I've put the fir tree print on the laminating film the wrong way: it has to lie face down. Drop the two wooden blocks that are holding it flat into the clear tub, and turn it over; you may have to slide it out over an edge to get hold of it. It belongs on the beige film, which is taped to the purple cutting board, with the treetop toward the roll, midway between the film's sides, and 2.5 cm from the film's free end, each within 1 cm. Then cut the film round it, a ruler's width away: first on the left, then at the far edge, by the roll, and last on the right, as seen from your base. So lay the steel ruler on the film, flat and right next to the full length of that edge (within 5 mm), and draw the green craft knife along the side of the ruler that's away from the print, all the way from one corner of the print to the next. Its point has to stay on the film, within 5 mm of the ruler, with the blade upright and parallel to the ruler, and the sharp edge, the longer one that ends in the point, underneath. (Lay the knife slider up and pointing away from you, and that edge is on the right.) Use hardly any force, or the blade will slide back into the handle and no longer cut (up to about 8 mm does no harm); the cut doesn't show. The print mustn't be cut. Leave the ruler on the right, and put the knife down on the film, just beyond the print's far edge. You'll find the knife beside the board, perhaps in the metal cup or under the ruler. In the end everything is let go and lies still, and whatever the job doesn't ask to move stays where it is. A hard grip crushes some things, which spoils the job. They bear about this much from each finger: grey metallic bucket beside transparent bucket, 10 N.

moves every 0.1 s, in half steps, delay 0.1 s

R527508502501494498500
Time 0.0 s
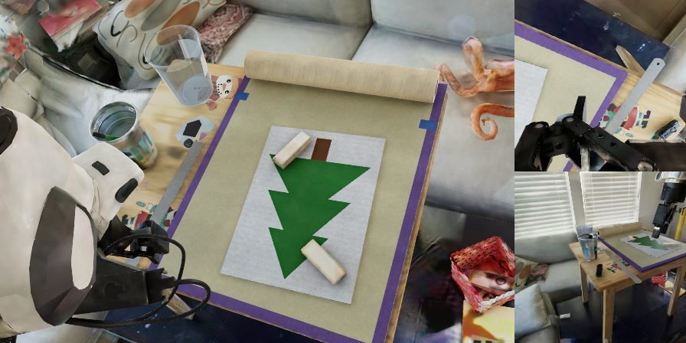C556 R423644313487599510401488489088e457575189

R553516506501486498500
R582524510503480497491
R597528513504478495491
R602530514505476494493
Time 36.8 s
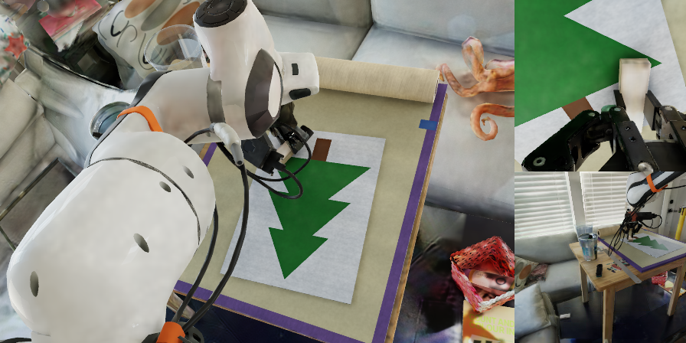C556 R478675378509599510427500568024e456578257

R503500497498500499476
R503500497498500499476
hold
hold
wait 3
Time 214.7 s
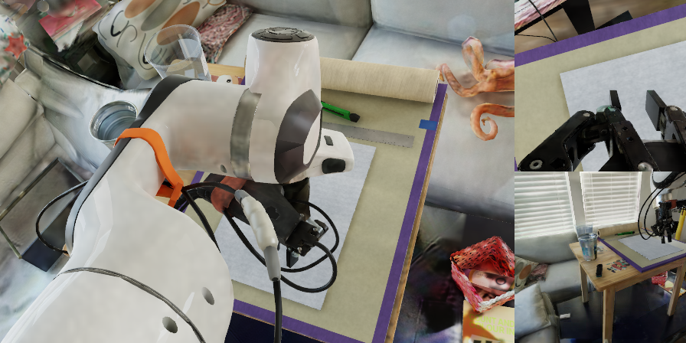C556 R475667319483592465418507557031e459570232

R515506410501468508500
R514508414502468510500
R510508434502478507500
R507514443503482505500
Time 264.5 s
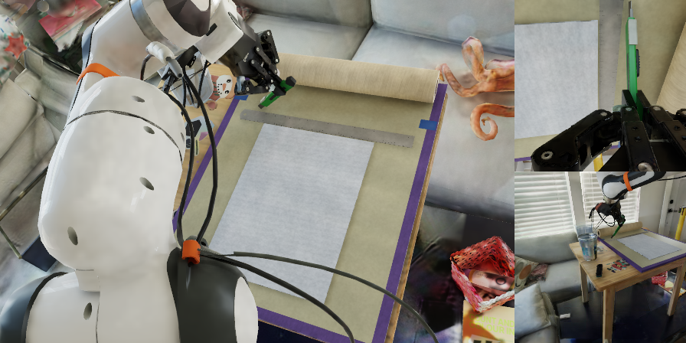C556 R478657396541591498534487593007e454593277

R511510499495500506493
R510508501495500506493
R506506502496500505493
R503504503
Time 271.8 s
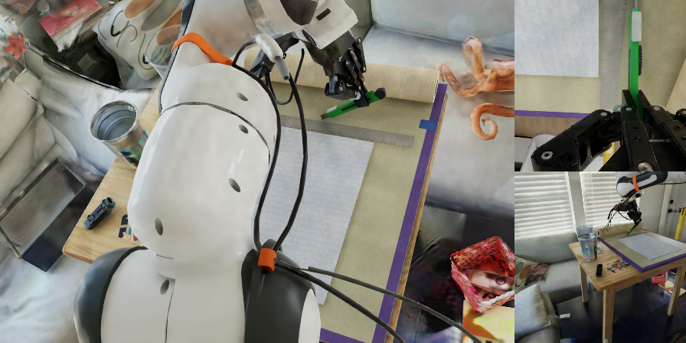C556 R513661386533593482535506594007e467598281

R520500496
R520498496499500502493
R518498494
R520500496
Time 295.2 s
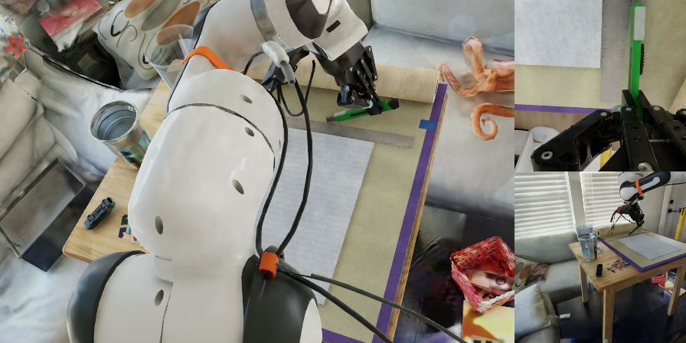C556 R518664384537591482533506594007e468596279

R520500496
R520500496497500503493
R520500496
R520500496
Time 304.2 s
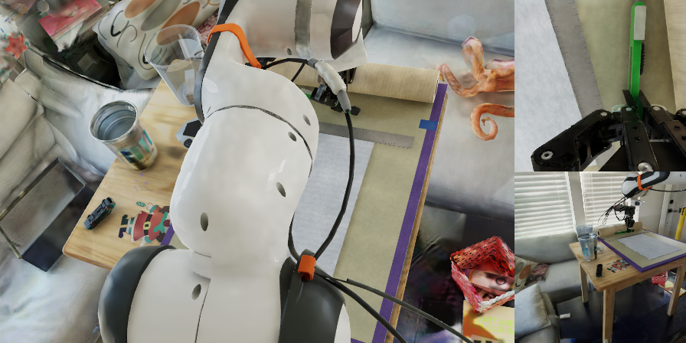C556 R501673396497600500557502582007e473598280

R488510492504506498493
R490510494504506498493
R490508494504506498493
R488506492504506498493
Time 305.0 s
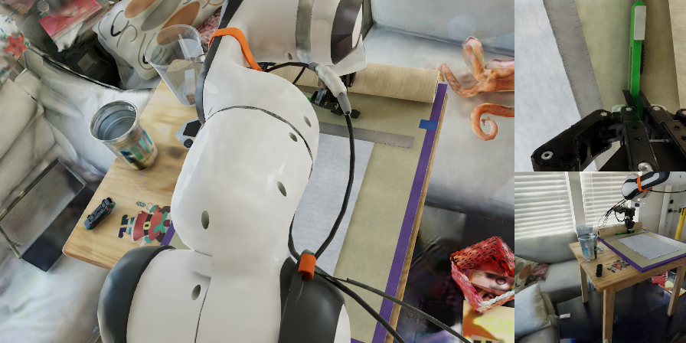C556 R501675397497600501557501582007e473598279

R489504488
R491508486
R495510488
R498512490
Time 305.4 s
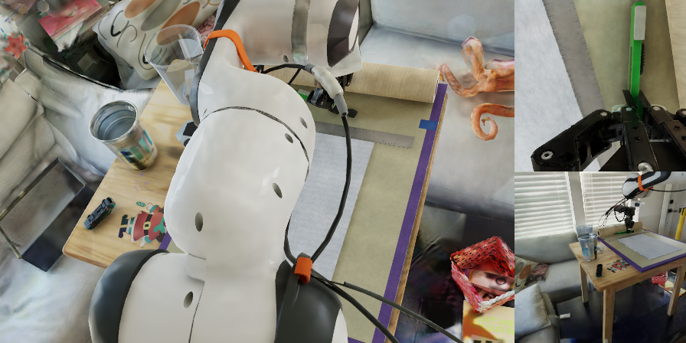C556 R500675396497600502559500581007e472596278

R501508496
R503504500
hold
hold
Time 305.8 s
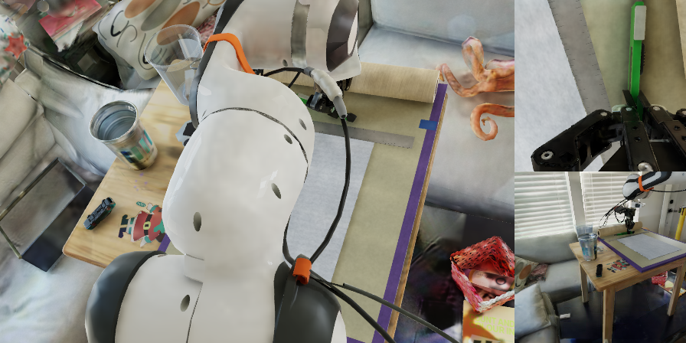C556 R499676395497600501559501581007e472596278

hold
hold
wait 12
R500502500500500500521
R500502500500500500521
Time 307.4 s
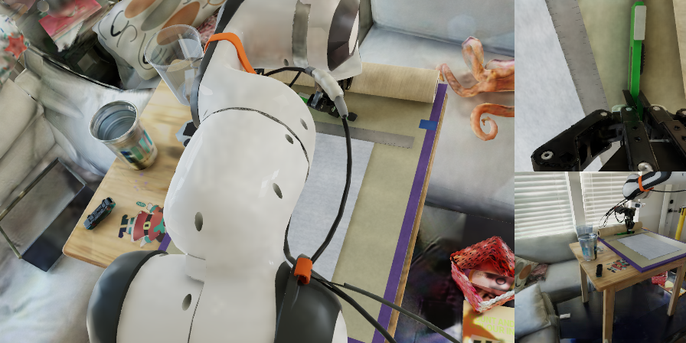C556 R500675395497600502559501581008e472596278

R498500499500500500520
R498500499500500500511
hold
hold
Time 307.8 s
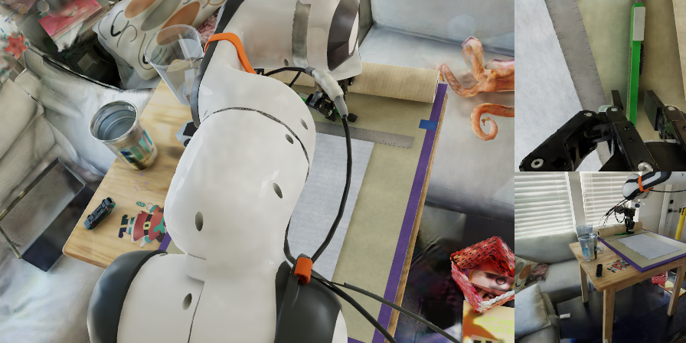C556 R500676395497600502559501581028e472596278

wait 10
R501486498
R501472498
R504444495
R507420492498498499500
R528418477498492499500
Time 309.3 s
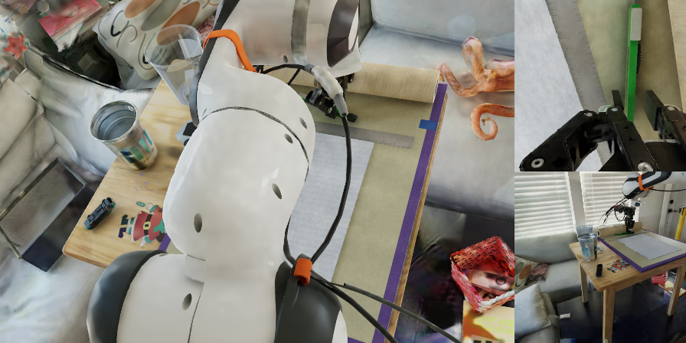C556 R500671396497600502559500581028e473595277

R550426461498486499500
R547452464498488499500
R558476455497486497505
R562496450497482497505
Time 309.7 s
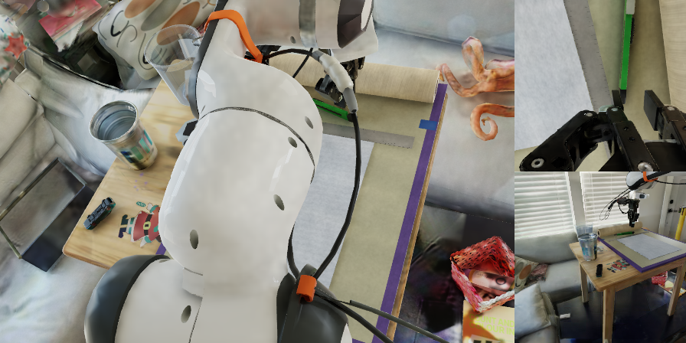C556 R507662392497600502555500584028e474593275

R568508440495478496505
R554508447497482497500
R559506445498482496500
R559506445500482494500
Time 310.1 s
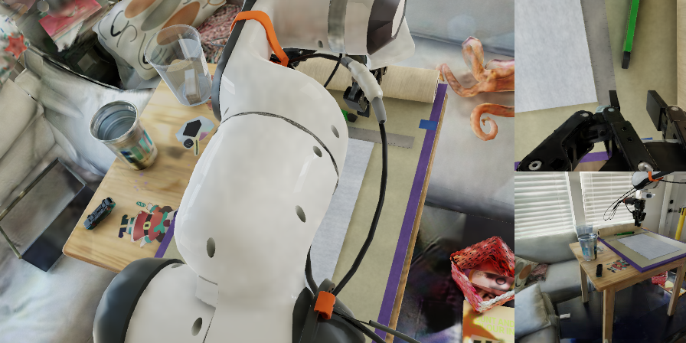C556 R516664385497600499547502588033e477592272

R561508445501482493500
R553506454501484493500
R544514461501486493500
R536518468502488494500
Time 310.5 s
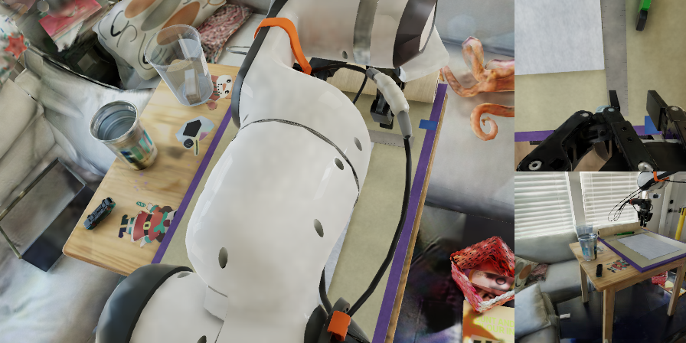C556 R524666379497600499540502591033e478590269

R529520472502490494500
R527518475502492494500
R523512480502494494500
R516510485502496494500
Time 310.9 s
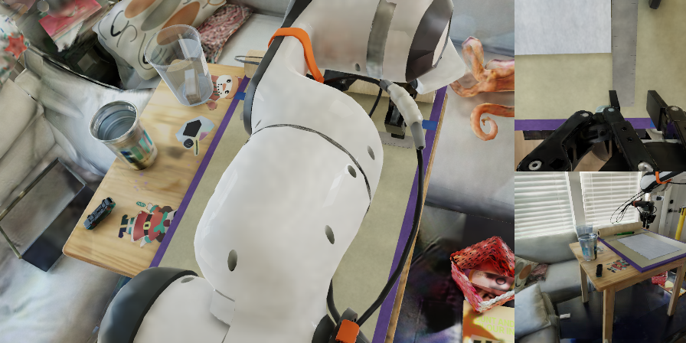C556 R527669376497600499537502593033e479589268

R510510488502496494500
R508512491502496494500
R508514491502498494500
R509514492502498494500
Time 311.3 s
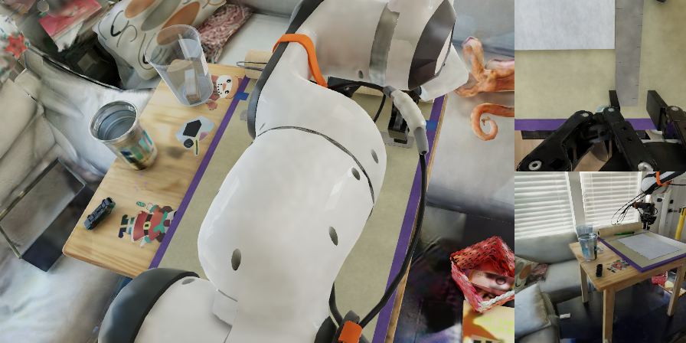C556 R527672376497600499536502593033e479589268

R509510492502498494500
R509504492502498494500
R511498494502498494500
R511496494502498494500
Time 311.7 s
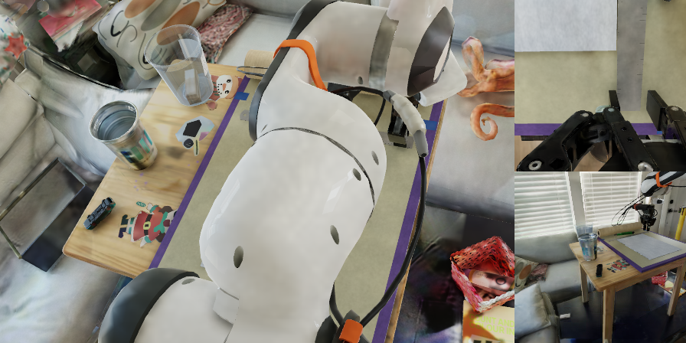C556 R527673375497600499536502593033e479589267

R511494494502498494500
R511494494501498496500
R508496494
R504496495
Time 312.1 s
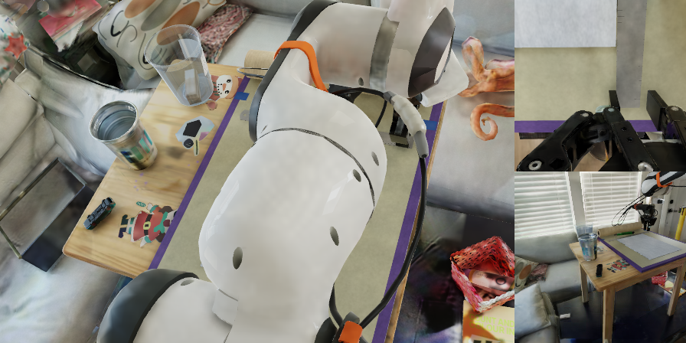C556 R528673375499600499536501593033e479589267

hold
hold
hold
hold
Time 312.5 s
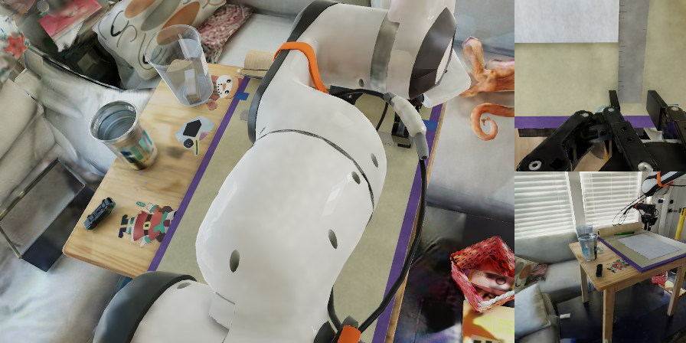C556 R529673374499600499535501594033e479588266

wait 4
R502506501
R502512501
R502518501
R502522504
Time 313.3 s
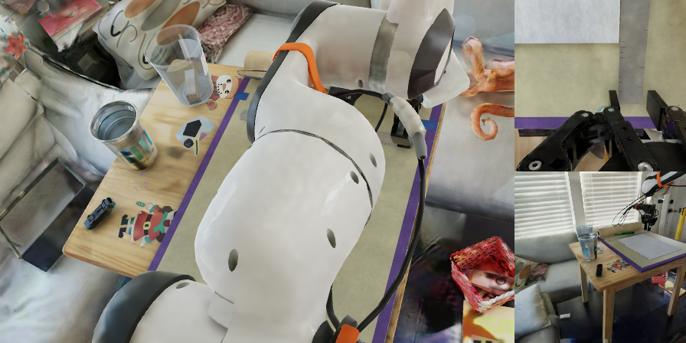C556 R529673374499600499535501594033e479588266

R502520504
R502518504
R503518505
R503518505
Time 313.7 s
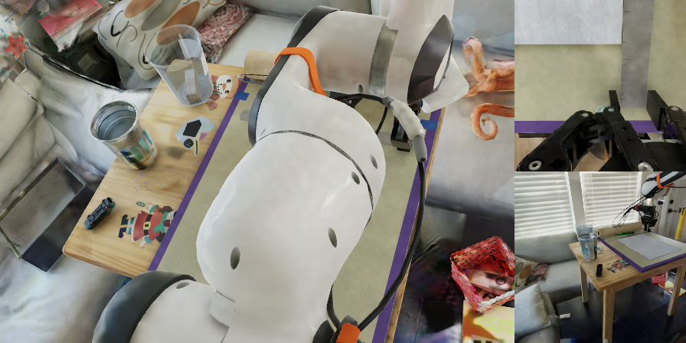C556 R528675374499600499535501594033e479588267

R503516505
R502514507
R502510507
R502508507
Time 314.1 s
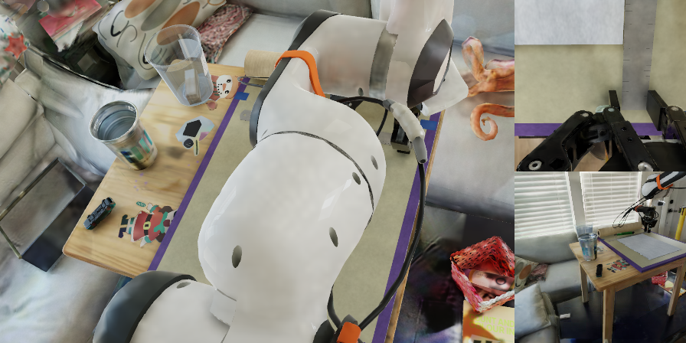C556 R528676374499600499535501594033e479588267

R502508507
R502508507
R502506507
R502506507
R502506507
R502506507500500500467
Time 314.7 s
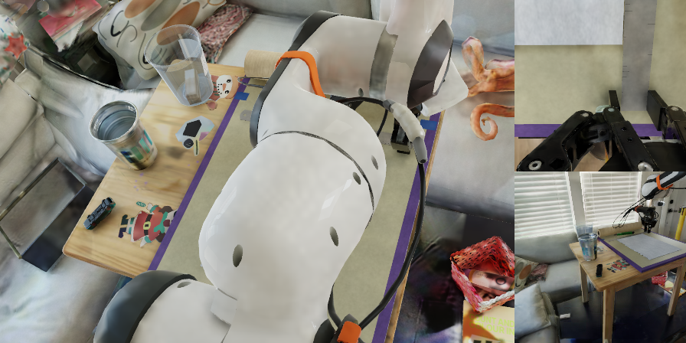C556 R528677374500600499535501594033e479588267

R502506507500500500467
R502506504500500500470
R500506503500500500475
R502506501500500500475
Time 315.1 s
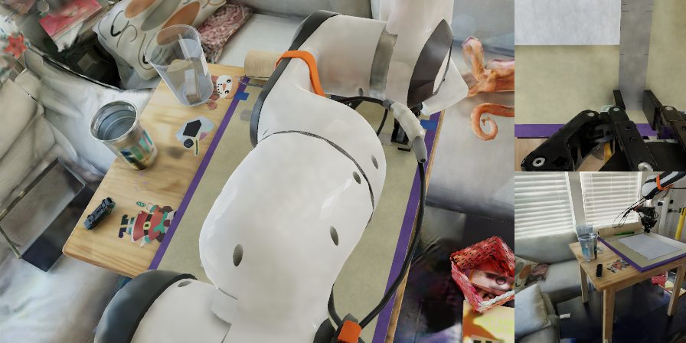C556 R529677374500600500535500594025e479588267

R502506501500500500475
R500506503
R500506503
R500506503
R502506501
R502506501
R500506503
R500506503
R502506501
R502506501
R500506503
R502506501
R502506501
R500488503
R500468503502500504490
R500452503502492507490
R497436500501486508490
R491440495499474510490
R485450495499464510490
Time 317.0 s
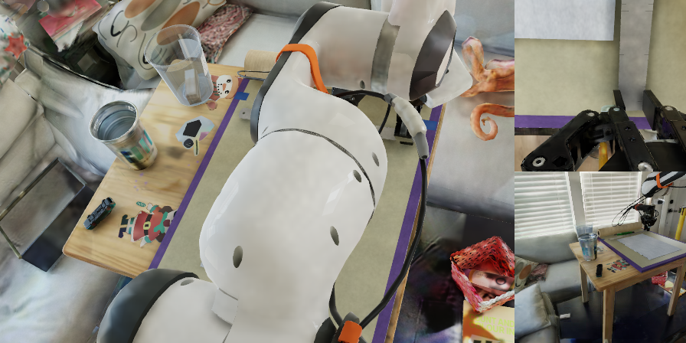C556 R530672376500600500529500596025e479589267

R480466496499454510490
R477476496499448510490
R476480495498446509490
R478482494496446507490
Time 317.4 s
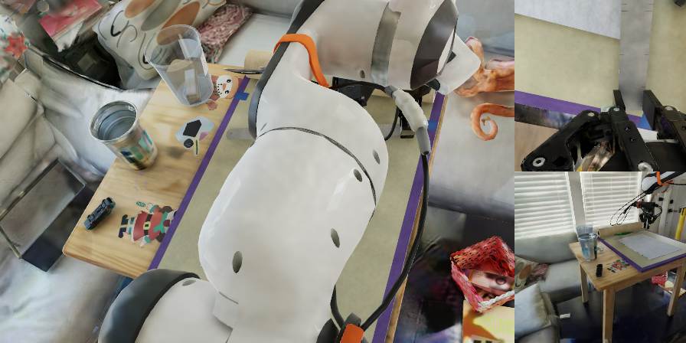C556 R528670376499600500509500600025e480589267

R480480493498444506490
R482480493496444505490
R485480493496444505490
R487478491496444505490
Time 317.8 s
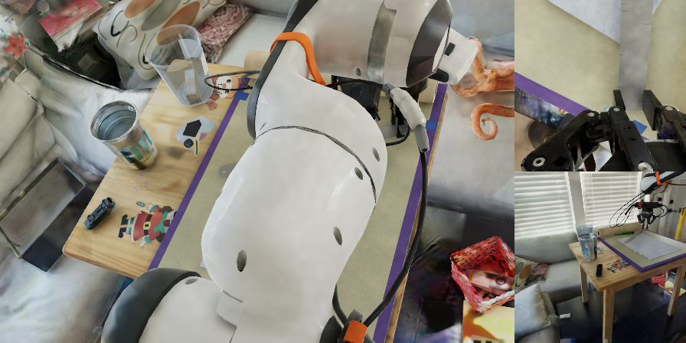C556 R526670377497600500477500597025e480589268

R487478491497444503490
R488480490496444502490
R488480490496444502490
R487480491496442502490
